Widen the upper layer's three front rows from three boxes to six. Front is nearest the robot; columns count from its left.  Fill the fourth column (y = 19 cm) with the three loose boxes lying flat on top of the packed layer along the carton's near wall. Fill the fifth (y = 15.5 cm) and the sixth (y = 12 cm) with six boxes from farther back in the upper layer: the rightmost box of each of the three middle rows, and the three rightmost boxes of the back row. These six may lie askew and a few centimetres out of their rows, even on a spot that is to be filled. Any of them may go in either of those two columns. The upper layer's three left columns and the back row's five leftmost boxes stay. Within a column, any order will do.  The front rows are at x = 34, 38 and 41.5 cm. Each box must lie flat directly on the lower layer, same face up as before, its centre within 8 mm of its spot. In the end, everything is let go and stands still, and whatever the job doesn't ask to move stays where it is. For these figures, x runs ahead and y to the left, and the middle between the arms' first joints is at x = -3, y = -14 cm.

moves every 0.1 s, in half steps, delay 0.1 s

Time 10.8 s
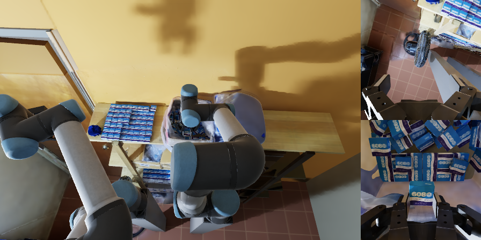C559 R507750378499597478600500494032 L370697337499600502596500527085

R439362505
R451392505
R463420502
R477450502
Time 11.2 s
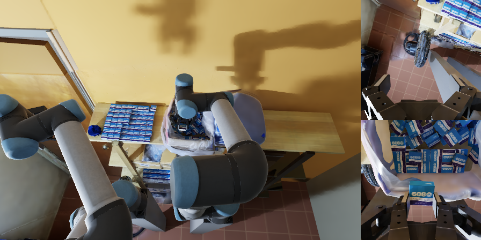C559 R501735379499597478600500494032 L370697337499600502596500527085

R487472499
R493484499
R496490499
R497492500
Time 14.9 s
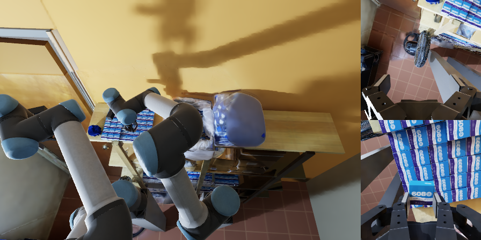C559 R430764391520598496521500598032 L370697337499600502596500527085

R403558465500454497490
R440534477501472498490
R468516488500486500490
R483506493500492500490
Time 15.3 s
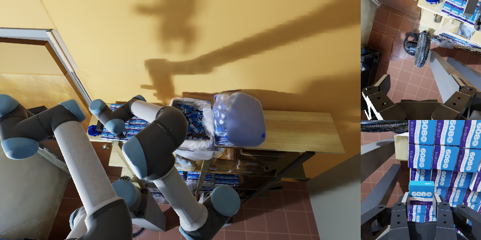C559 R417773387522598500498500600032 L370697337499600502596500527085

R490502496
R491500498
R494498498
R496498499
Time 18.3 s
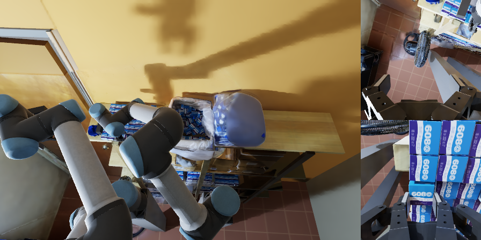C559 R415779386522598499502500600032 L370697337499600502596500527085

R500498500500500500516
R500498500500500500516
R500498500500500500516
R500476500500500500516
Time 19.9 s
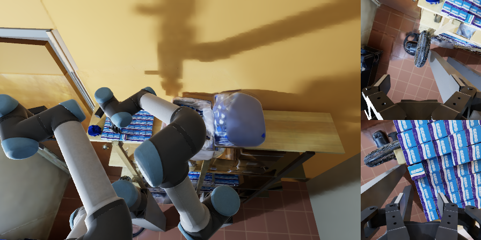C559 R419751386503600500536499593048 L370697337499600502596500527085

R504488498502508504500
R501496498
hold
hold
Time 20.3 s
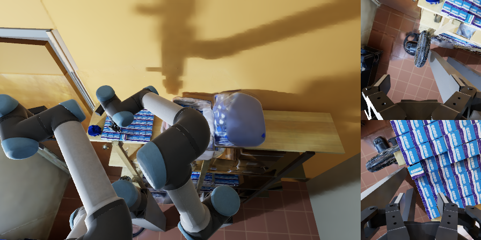C559 R419748386500600500541500591048 L370697337499600502596500527085

hold
hold
hold
hold
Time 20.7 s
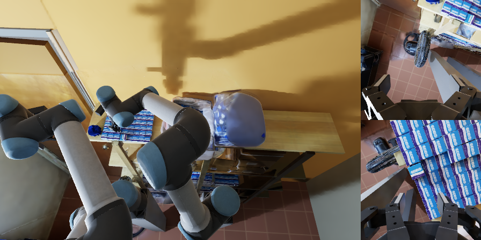C559 R419748386500600500541500591048 L370697337499600502596500527085

hold
R522498508498508499500
R579490532499530502500
R661482556497562503500
R751474571497598503500
R721476560497586503500
R774476548497608503500
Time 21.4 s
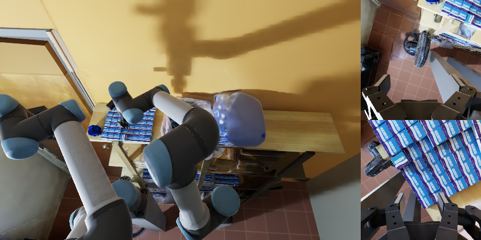C559 R435746392499600500560501580048 L370697337499600502596500527085

R705484527497582503500
R749488510499604504500
R774494487498620506500
R724496484499598504500
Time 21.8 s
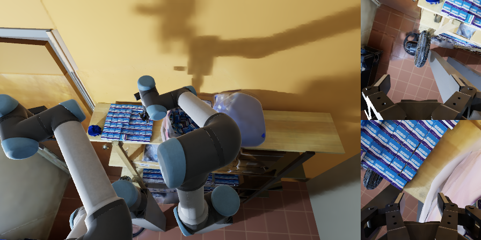C559 R464744397498600499586502550048 L370697337499600502596500527085

R727502465499606504500
R701508453499598504500
R664508455497582503500
R615508463499560502500
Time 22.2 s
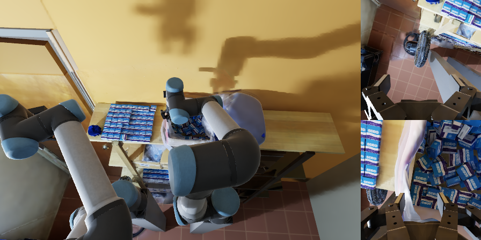C559 R492744394496600500600504509048 L370697337499600502596500527085

R569506476499536502500
R536504486500520500500
R517502493500508500500
R507500498
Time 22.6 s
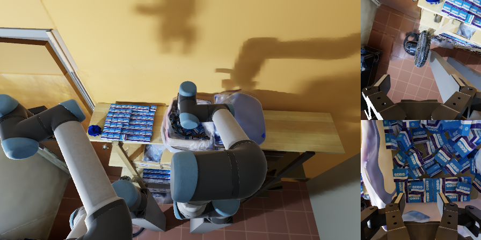C559 R503745390495600500599505489048 L370697337499600502596500527085

hold
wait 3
R496516499
R488558495
R476610485
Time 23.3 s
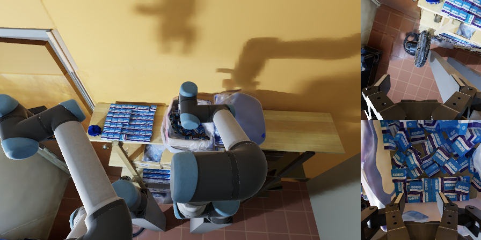C559 R504745390495600501599505488048 L370697337499600502596500527085

R466654473
R463670460
R467650458
R475606465
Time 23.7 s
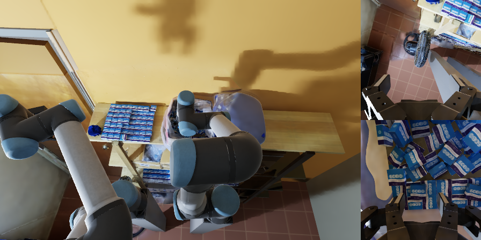C559 R501760388495600501599505488048 L370697337499600502596500527085

R484566476
R490536484
R492520491
R495512493
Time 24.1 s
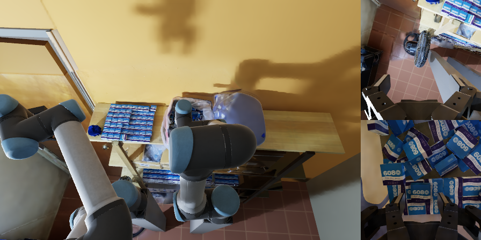C559 R499770385495600501599505488048 L370697337499600502596500527085

R495508496
R497506497
R498504499
hold
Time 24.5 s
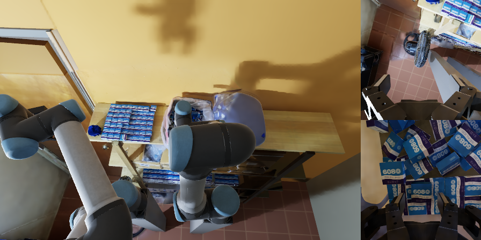C559 R498771384495600501599505488048 L370697337499600502596500527085

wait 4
R500512500
R499538502
R499550502
R500546500
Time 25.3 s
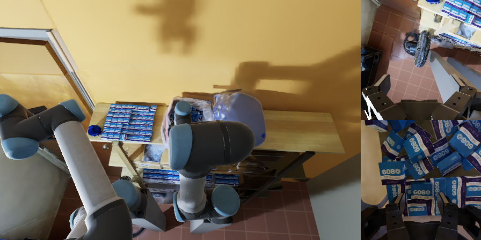C559 R498773384495600500599505489048 L370697337499600502596500527085

R500534500
R500520500
R500510500
R500504500
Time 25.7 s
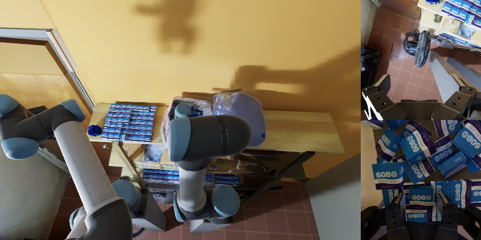C559 R498777384495600501599505489048 L370697337499600502596500527085

hold
hold
hold
R500500500500500500460
R500500500500500500460
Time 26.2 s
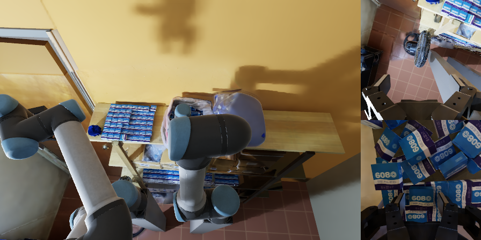C559 R498778384495600501599505489048 L370697337499600502596500527085

R500500500500500500460
hold
R500500500500500500460
R500496497500500500468
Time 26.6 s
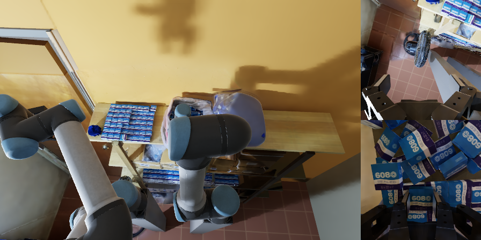C559 R498778384495600501599505489032 L370697337499600502596500527085

R500496497500500500468
R500496497500500500468
hold
hold
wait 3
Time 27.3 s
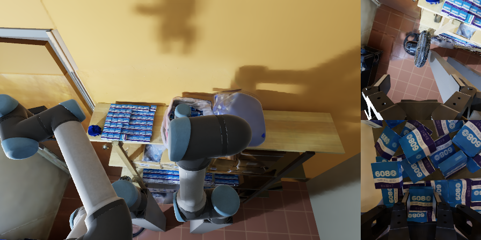C559 R498778384495600500599505489032 L370697337499600502596500527085

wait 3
R502480501
R502458501
R500416506
R501380511
R501352514
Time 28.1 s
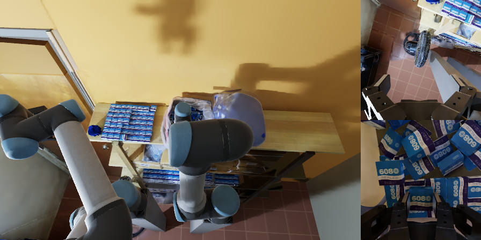C559 R498773384495600500599505489032 L370697337499600502596500527085

R501336517
R484334515
R467338514
R451344513
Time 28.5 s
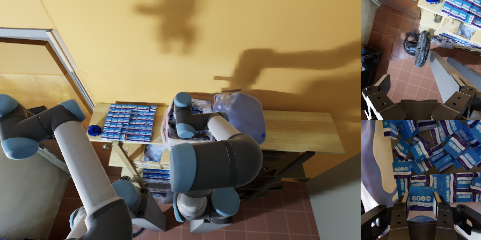C559 R498755385495600500599505489032 L370697337499600502596500527085

R440348511
R451384508
R465420507
R480454504
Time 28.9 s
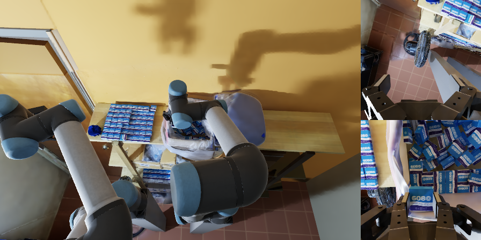C559 R492738387495600500599505489032 L370697337499600502596500527085

R489476504
R495488503
R497492503
R499496502
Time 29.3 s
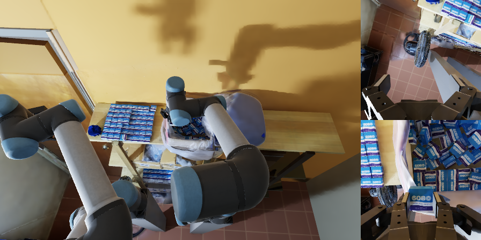C559 R490734387495600500599505489032 L370697337499600502596500527085

hold
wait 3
R488506508
R451518529
R392540557500498500490
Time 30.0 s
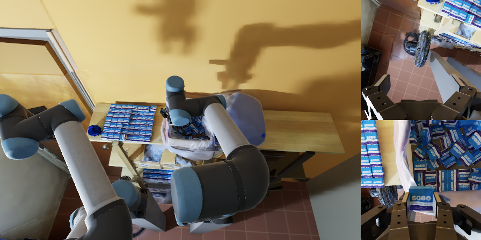C559 R489733387495600501599505489032 L370697337499600502596500527085

R322574579500496500490
R254612587500494500490
R289602568
R248634551500494500490
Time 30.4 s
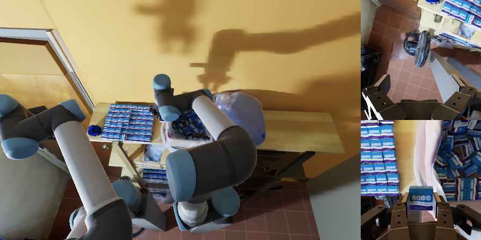C559 R471740395495600501599505490032 L370697337499600502596500527085

R312606530
R278636511500494500490
R261658490499494502490
R306632485
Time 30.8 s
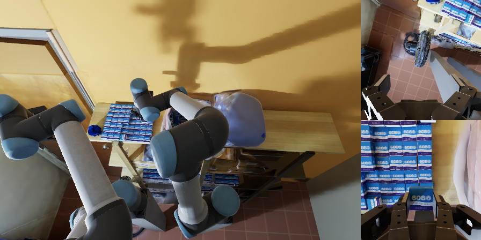C559 R445753400495600501600505492032 L370697337499600502596500527085

R312636471
R352612469498496499490
R398584474
R435556480
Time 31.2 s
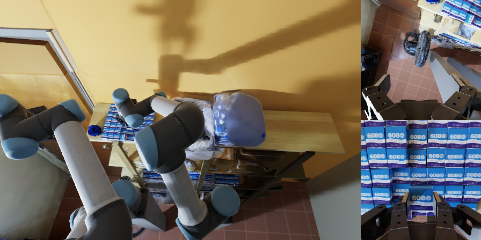C559 R422768398495600501600505494032 L370697337499600502596500527085

R465534488
R484520494
R493514496
R498510499
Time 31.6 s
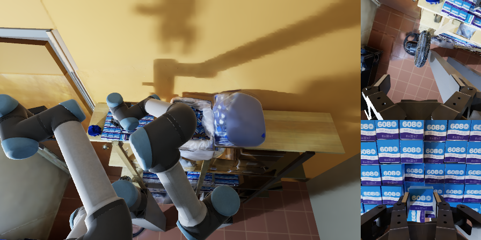C559 R416773396495600500600505495032 L370697337499600502596500527085

R500506500
hold
hold
hold
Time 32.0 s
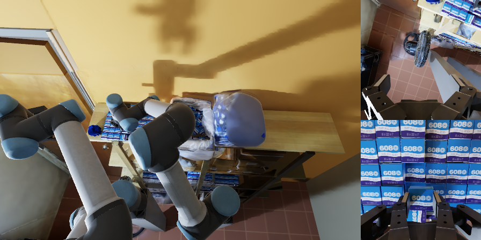C559 R416774396495600500600505495032 L370697337499600502596500527085

R502498501
R502498501
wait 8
R501508498
R500528497
R498538496
R498536496
R498530496
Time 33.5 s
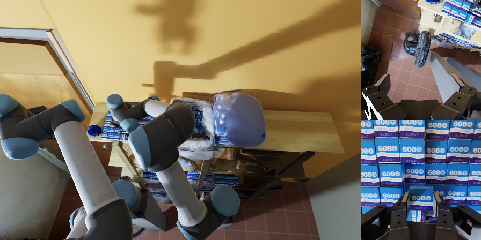C559 R416776396495600500600505495032 L370697337499600502596500527085

R500522494
R500516494
R500512494
R498508496
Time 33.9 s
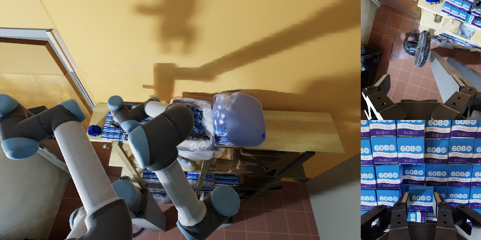C559 R416778396495600500600505495032 L370697337499600502596500527085

R500504497
R498500499
hold
hold
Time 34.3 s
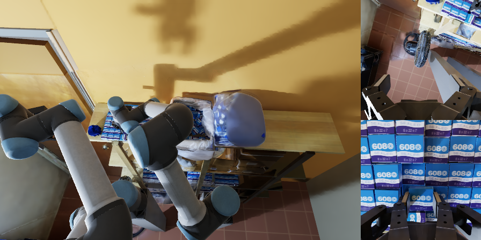C559 R416779396495600500600505495032 L370697337499600502596500527085

R500496500500500500516
R500496500500500500516
R500496500500500500516
R500496500500500500516
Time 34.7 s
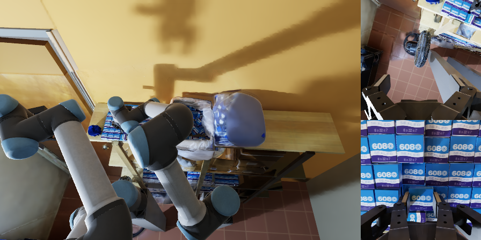C559 R416779396495600500600505495032 L370697337499600502596500527085

R498496499501500511516
R497494500501500520500
R497494500502500528500
R497490503504500535500
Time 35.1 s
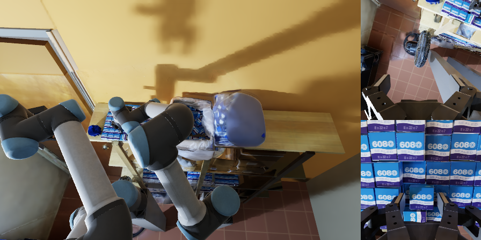C559 R416780395492600500600508495048 L370697337499600502596500527085

R488490505503500530500
R476490509503500521500
R467490508502500513500
R471490509502500507500
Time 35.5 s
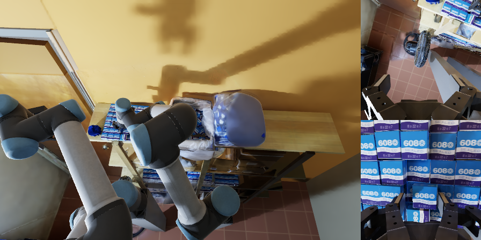C559 R414780395481598500598519495048 L370697337499600502596500527085

R478494507
R486496507
R493494505
R496490505
